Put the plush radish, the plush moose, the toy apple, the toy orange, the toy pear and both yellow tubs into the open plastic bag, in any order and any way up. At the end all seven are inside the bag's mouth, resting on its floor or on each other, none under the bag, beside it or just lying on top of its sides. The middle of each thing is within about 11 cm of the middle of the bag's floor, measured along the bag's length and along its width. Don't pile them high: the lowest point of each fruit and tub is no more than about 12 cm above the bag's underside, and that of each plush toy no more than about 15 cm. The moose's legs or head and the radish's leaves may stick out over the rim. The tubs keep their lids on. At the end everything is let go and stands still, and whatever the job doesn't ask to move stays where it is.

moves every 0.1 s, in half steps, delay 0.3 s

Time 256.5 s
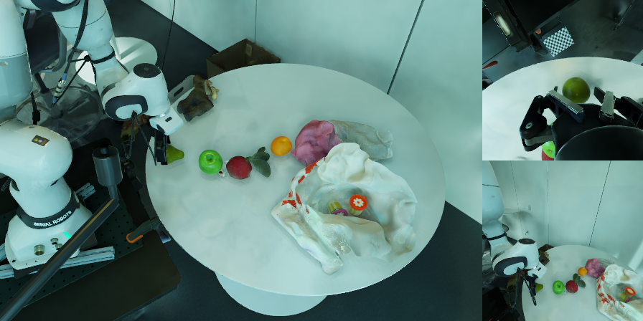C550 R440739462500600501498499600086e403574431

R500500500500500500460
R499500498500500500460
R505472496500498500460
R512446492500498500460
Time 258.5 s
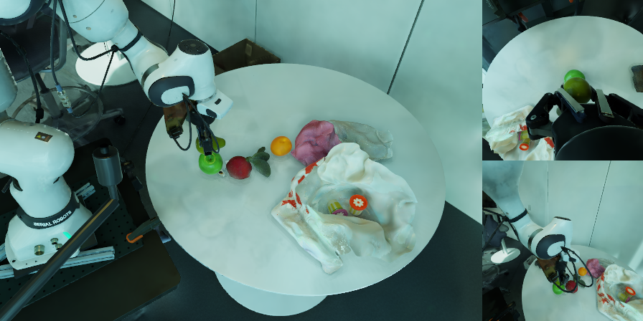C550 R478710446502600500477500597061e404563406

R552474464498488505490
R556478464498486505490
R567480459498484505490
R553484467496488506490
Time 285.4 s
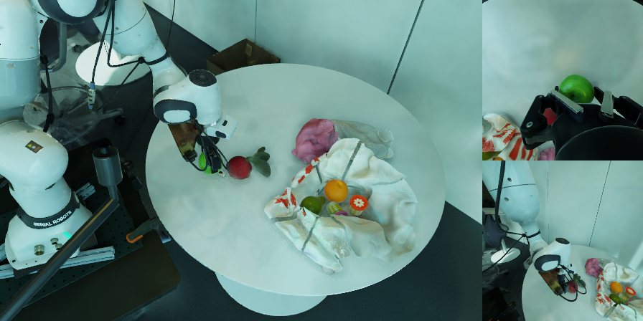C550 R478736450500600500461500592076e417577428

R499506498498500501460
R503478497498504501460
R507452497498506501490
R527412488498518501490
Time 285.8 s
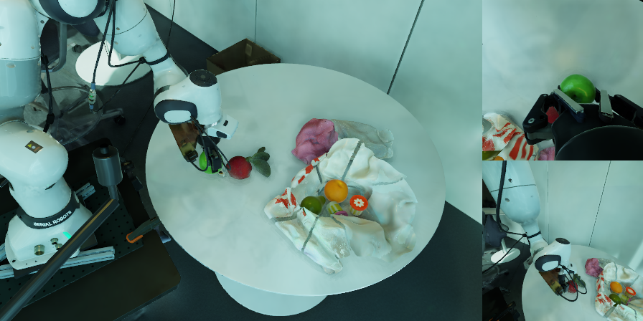C550 R478736451500600501461499592074e417577428

R539378485499530503490
R555362480502540504490
R566360475504548505490
R564384471503548507490
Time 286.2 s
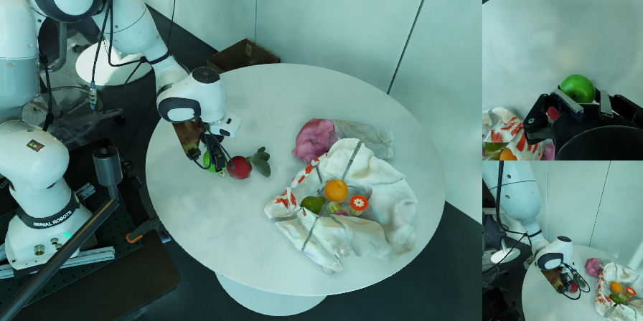C550 R484730449502600498465502594074e415575426

R561408470503546507490
R550432475501540506490
R551448477499540507490
R557454475497540508490
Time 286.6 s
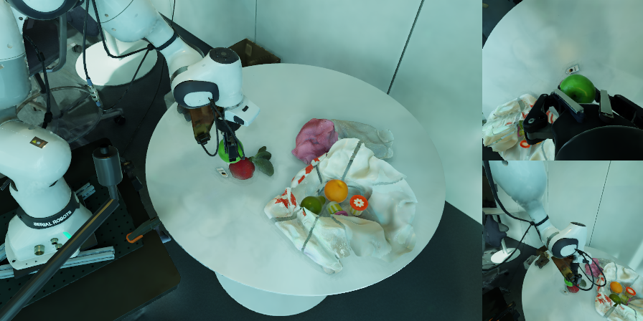C550 R498713445502600501487499599074e412570420

R554462474496538506490
R565466469496540506490
R569472469496542506490
R562476472496538506490
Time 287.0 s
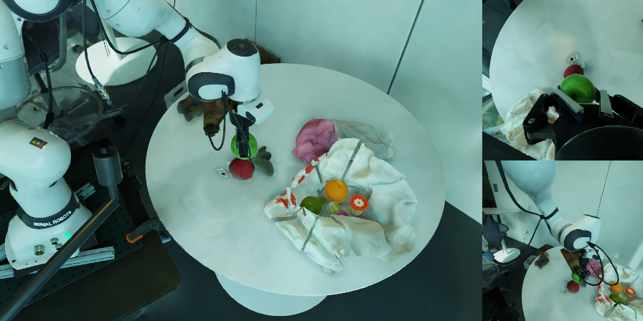C550 R507706442502600502504498600074e414570418

R569480474496540506490
R574484474498542505490
R566486477498538505490
R572490475498538505490
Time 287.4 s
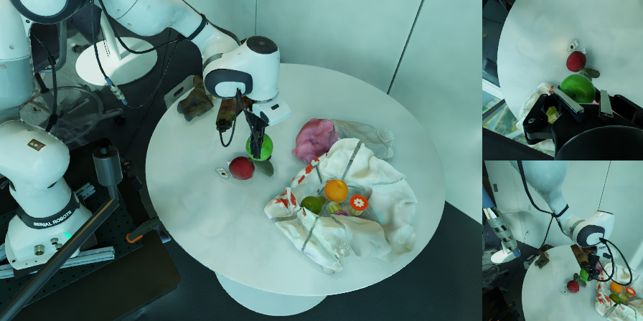C550 R518702437502600501521498598074e418573420

R578494474498540505490
R574496476499540507490
R579506476499540507490
R582514477499538507490
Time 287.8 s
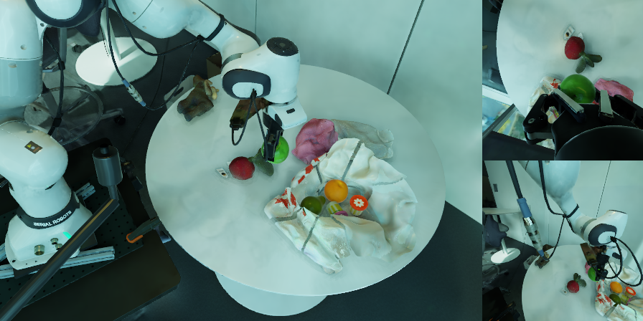C550 R529701433503600501538498593074e424578423

R586520477498538505490
R581536481498538505490
R576550484498536505490
R570560486498534505490
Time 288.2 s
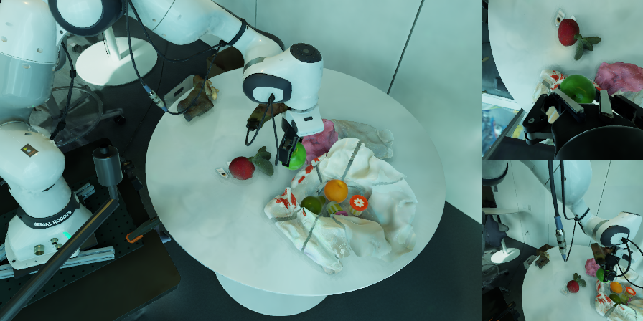C550 R542703428502600501553498585074e432586425

R550544493498524505490
R535552500500520504490
R520560506500516504490
R515566509502516504490
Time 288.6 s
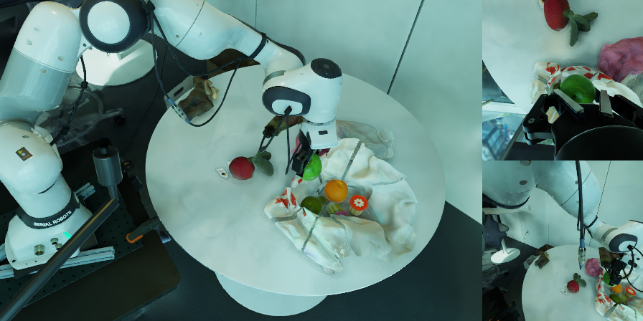C550 R552712424502600500565499576074e441596426

R512550508502514504490
R511546506501510502490
R513536505500508500490
R512530508499508498490
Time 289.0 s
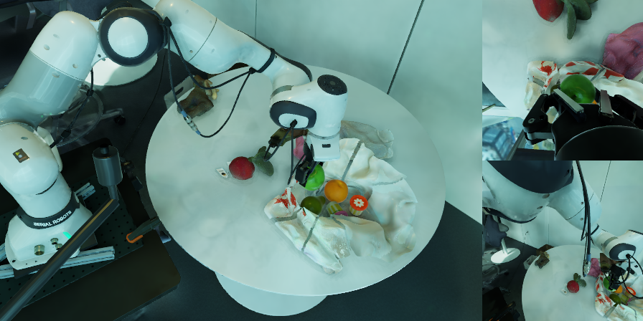C550 R554723424500600500568500573074e446604426

R510524509499508498490
R510518507499506498490
R508512508501506497490
R510508507501506497490
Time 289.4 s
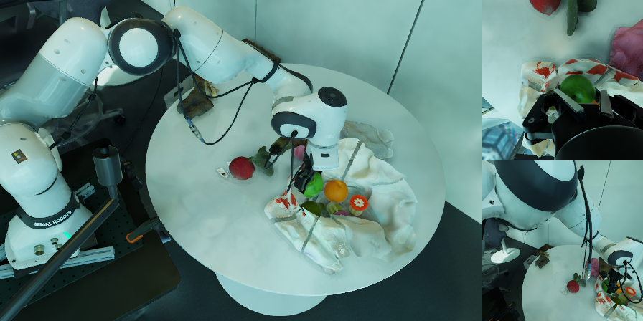C550 R554730424499600500569501573074e448609427

R510506507501506497490
R508504508502506499490
R508506508
R508500508
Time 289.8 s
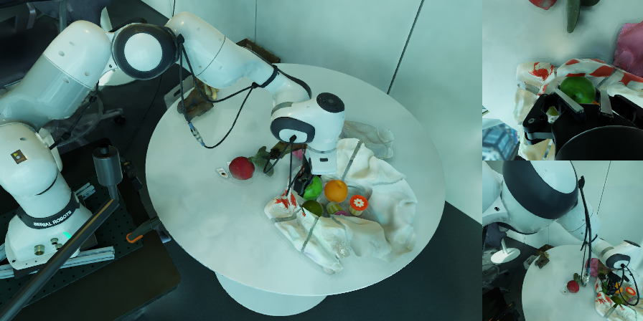C550 R554734424499600500569501572074e449612427

R507500506
R505500506
R505500506
R505500506
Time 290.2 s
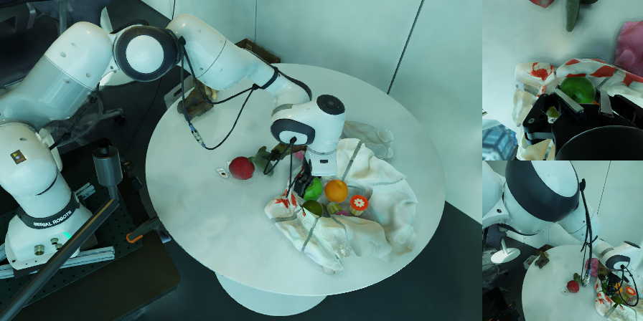C550 R555735424499600500569500572074e450612427

R505500506
R502500505
hold
hold
hold
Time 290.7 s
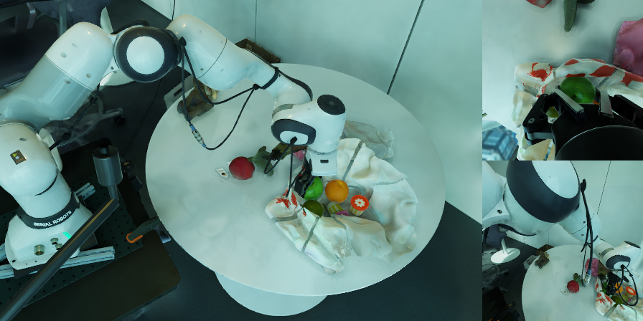C550 R555735424500600501571500571074e450613426

hold
R498500501500500500515
R498500501500500500515
R498500501500500500515
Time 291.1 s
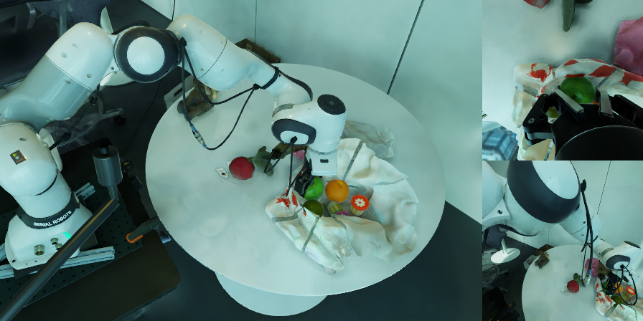C550 R555735424500600501571500570074e450613426

R500498500497500499509
R503464497
R502432495
R481402502497484499500
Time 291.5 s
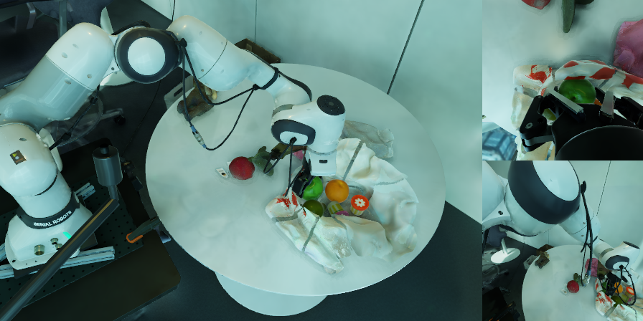C550 R555736425499600501571500570089e450613426

R458382510498468501500
R428390519500454504500
R403408523501446506500
R389432521500442509500
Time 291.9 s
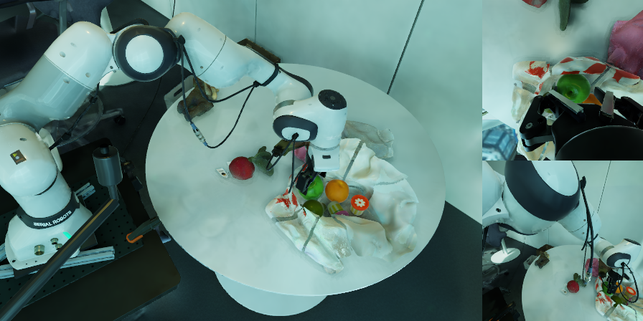C550 R558728426503600500568498574089e448609427

R385450518499440507500
R390464514498440505500
R396472513500440504500
R399478514500440504500
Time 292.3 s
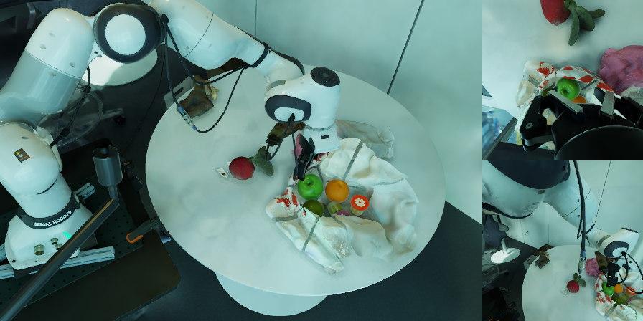C550 R549718431501600500547499588089e442599427

R402482515502440504500
R404484516501440502500
R404486516503438501500
R403488517501438502500
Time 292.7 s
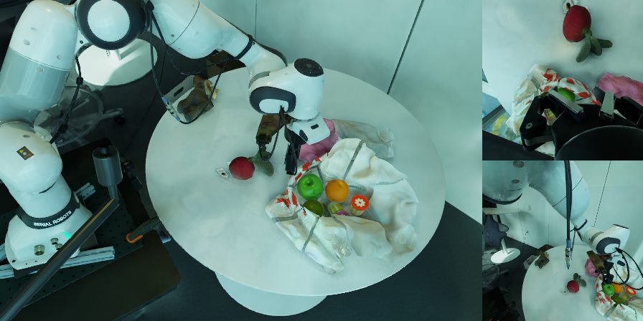C550 R539716435500600499521501598089e436591427

R403490517501438502500
R401492518501440502500
R401494518501440502500
R396500518501440502500
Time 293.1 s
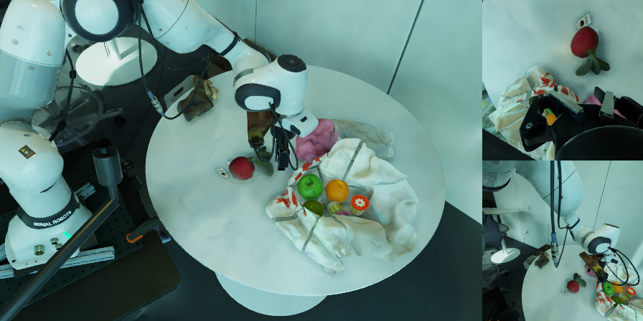C550 R529717439500600499493501600089e431586426

R400502516503442501500
R415500510503454501500
R425504503501464502500
R436504498501472502500
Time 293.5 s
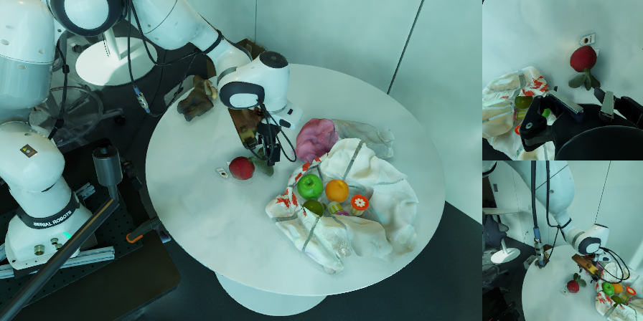C550 R519718444500600499466501594089e427582425

R442506497501478502500
R448506497501480502500
R455504496500484500500
R458502495500484500500
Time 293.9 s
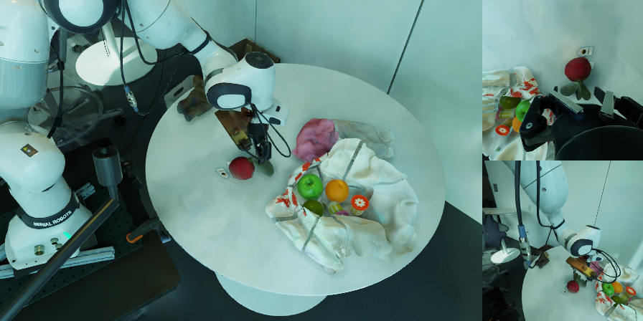C550 R512721447500600500454500589089e425580425

R460500494500486500500
R460498494501486502500
R460498494501486502500
R464496494501488502500
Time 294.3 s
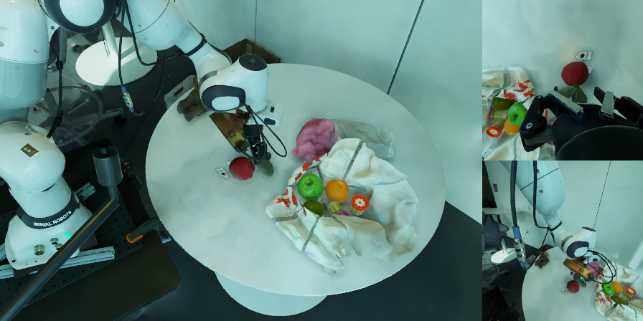C550 R509723448500600500449500586089e424580425

R470492492500490500500
R474490490500492500500
R477488488500494500500
R476488486501494502500
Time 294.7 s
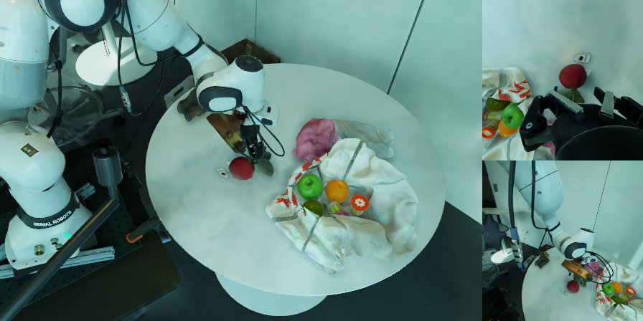C550 R507725449500600499447500585089e424580426

R476488486501494502500
R479488487
R485490491
R493494494
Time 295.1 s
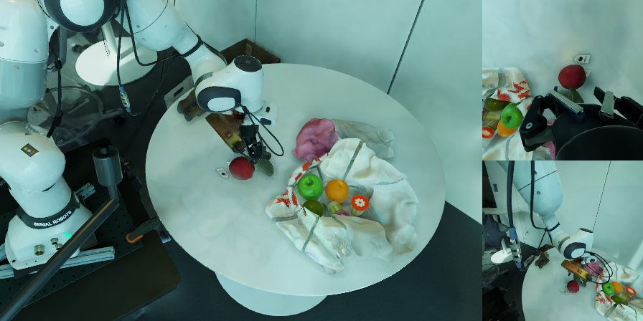C550 R505724449499600500446500584089e423579425

R498498496
R503502497
R505504498
R506504499
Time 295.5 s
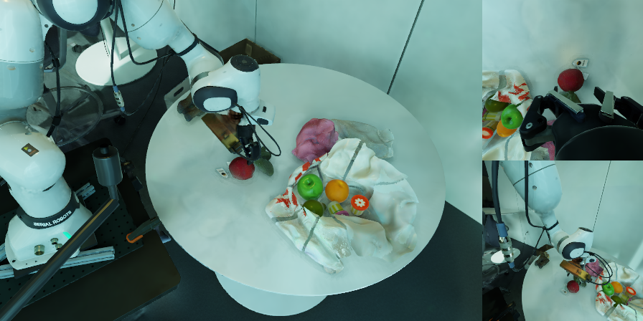C550 R503723448499600500444499583089e422577424

R504504500
R505504502
R505504502
R505504502
R505504502
R505504502
R505504502
R505504502
R503502501
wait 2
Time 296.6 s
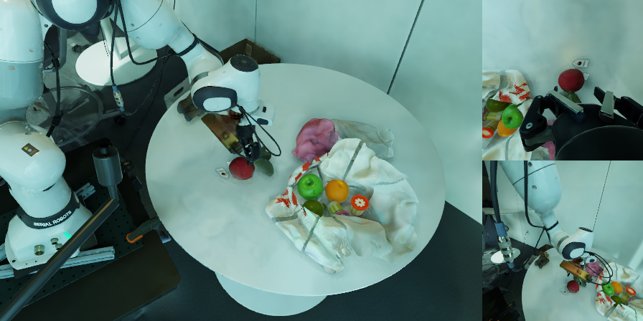C550 R503723447499600500444500583089e422578424

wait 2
R504528500
R511558500
R511558500
R510574502
R508582503
